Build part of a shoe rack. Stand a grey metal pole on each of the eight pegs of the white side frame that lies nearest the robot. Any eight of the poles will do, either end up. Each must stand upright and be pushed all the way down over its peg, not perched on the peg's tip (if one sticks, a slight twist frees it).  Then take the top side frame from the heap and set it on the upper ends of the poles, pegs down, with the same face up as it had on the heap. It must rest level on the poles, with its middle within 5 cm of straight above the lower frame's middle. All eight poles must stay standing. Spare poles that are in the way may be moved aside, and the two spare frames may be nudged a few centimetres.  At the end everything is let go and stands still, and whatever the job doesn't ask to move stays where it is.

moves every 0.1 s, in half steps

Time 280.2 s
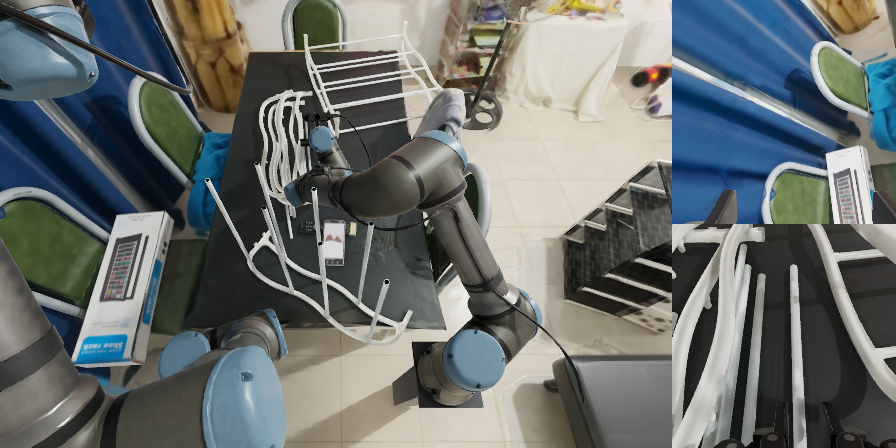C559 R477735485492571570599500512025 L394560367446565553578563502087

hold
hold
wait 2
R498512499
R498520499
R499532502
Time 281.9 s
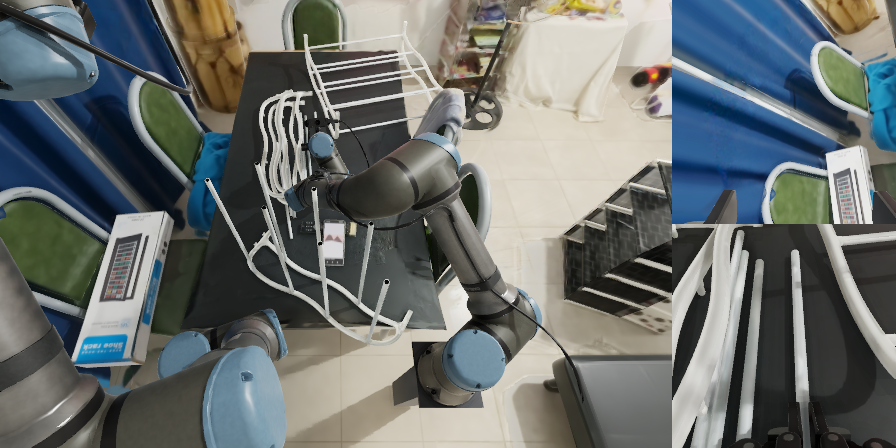C559 R477741485492570571599500511009 L394560367446565553578563502087

R501508498498498499492
R501508498
R501508498
R501508498
R501508498
R508484492
R516462486496500499492
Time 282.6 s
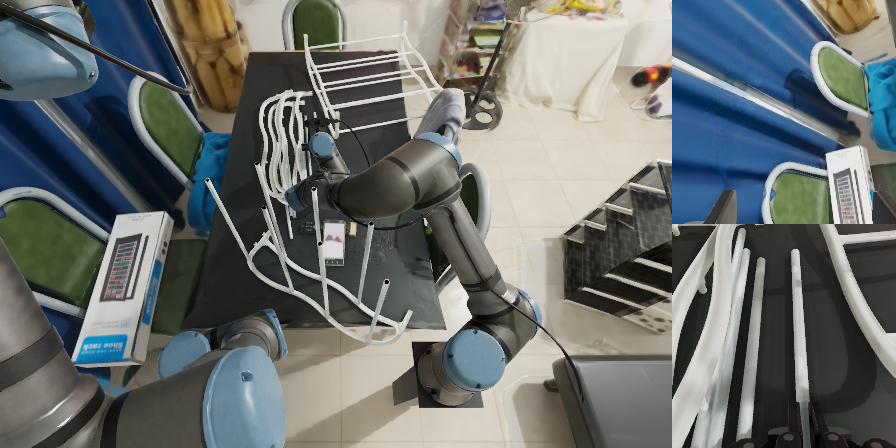C559 R477741485491571570599500512009 L394560367446565553578563502087

R518424472492500500492
R514400465488500499492
R508386457484500498492
R506386456484500498492
R507384454484504500492
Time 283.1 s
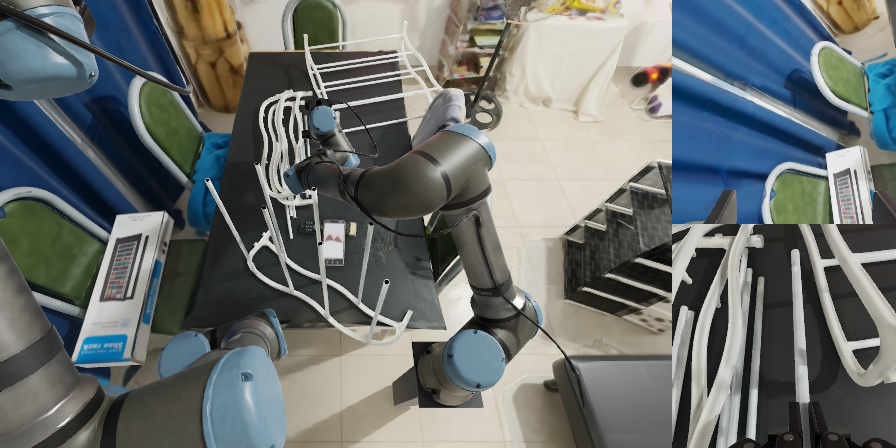C559 R480718476493578562599500512009 L394560367446565553578563502087

R511382455484508500492
R518390459484520500492
R525398463485530500492
R531412469487538501492
R533418472489540501492
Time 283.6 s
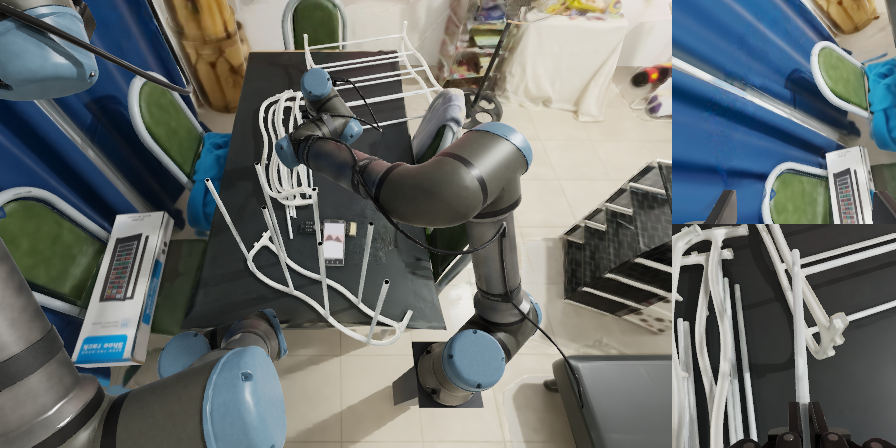C559 R485697467503585553600500495009 L394560367446565553578563502087

R534428476491542502492
R533430478491542502492
R533434480491540504492
R531436480493540504492
R533436478493540504492
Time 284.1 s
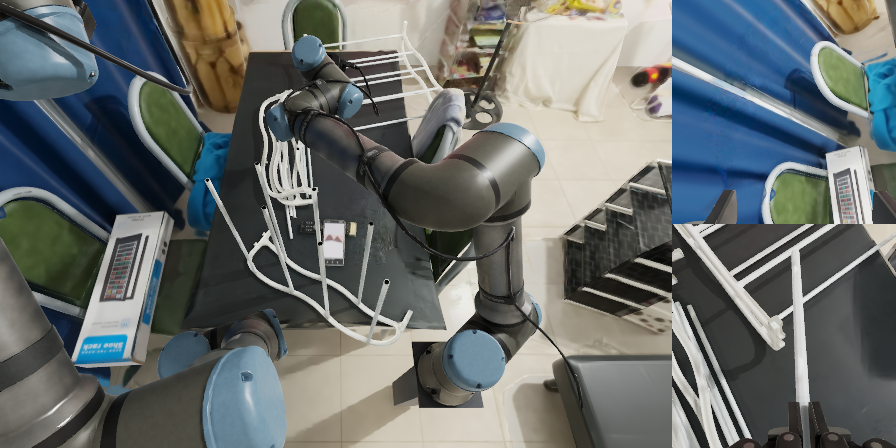C559 R492682462517589543593500463009 L394560367446565553578563502087

R533432478493542504492
R534424474492540506492
R533420472492540508492
R529406464489534509492
R525396461488528511492
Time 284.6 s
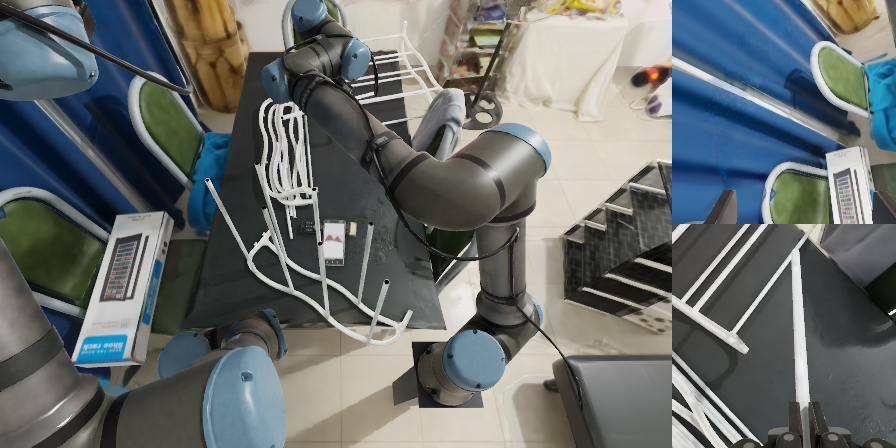C559 R499665456525592530577500436009 L394560367446565553578563502087

R513430475492516506492
R507468490497506503492
hold
hold
hold
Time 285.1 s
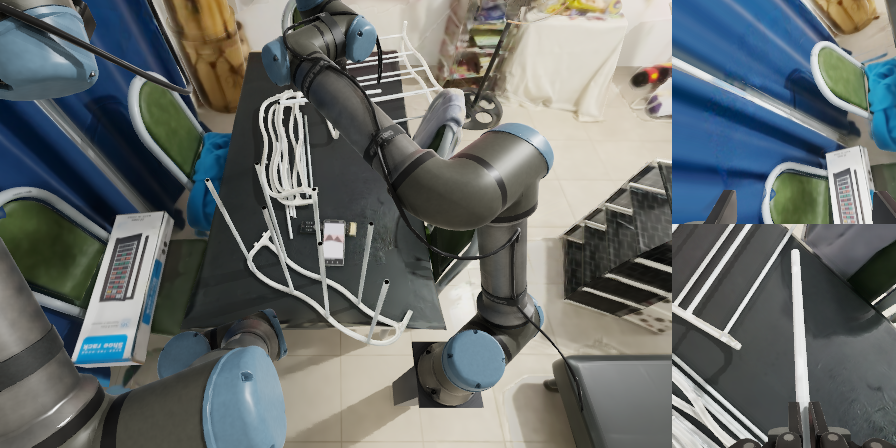C559 R501657452524594525573500431009 L394560367446565553578563502087

hold
R505498495
R515496477495500503492
R531496449490502507492
R546496417482502512492
R561498388479502515492
R572498362474502520492
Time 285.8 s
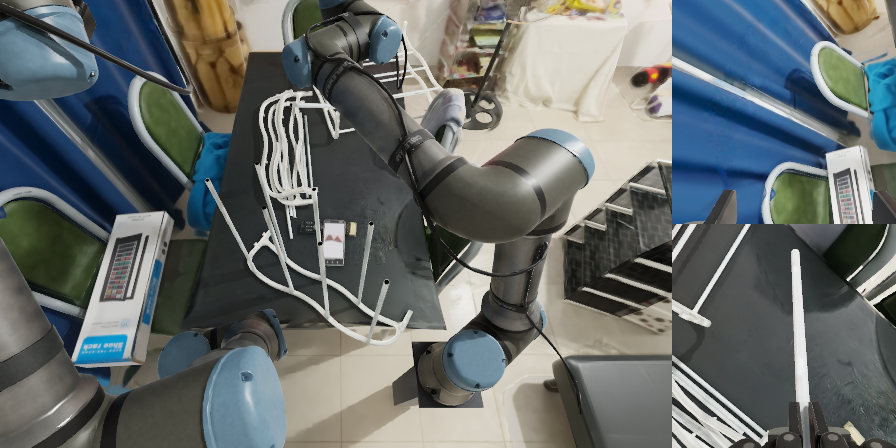C559 R509656439518597516572498431009 L394560367446565553578563502087

R579502337471502523492
R583506316468504526492
R582514297467504528492
R580520282467506530492
R573528271465506534492
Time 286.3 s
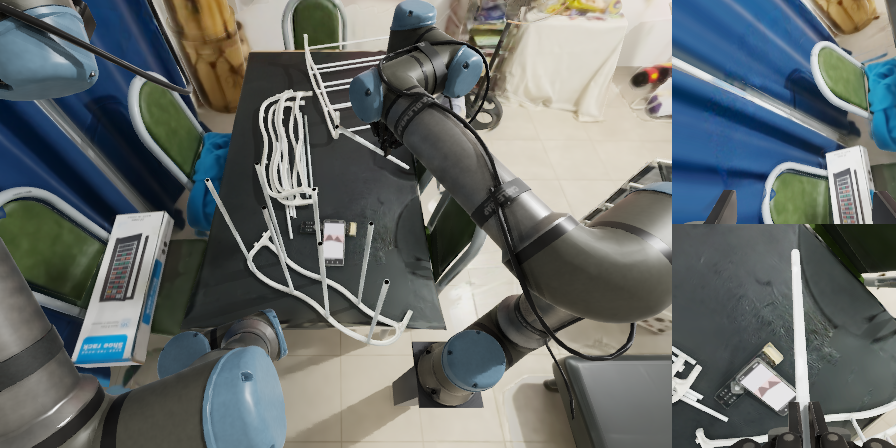C559 R529659392494599488570495429009 L394560367446565553578563502087

R565536269467508534492
R556546273467510536492
R545552280469510535492
R535558294471510536492
R524560311476510535492
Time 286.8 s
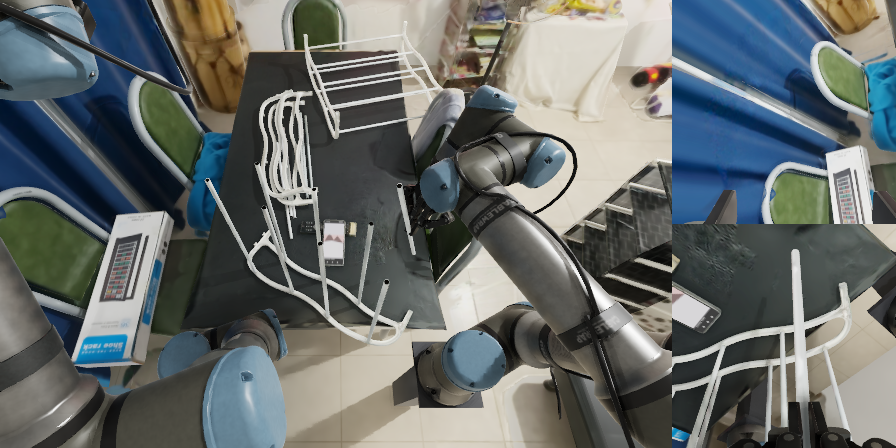C559 R540670342466588466566497425009 L394560367446565553578563502087

R516560334478512533492
R509558357479512529492
R506554383483510524492
R503546409486508521492
R500534435491506516492
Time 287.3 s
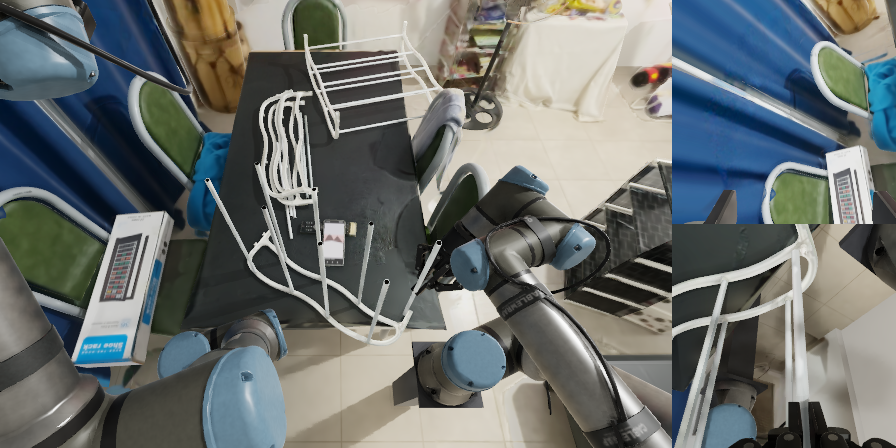C559 R542682313446573459560500420009 L394560367446565553578563502087

R498522462493504510492
R499510483
R499504496
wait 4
R502502501
R503502503
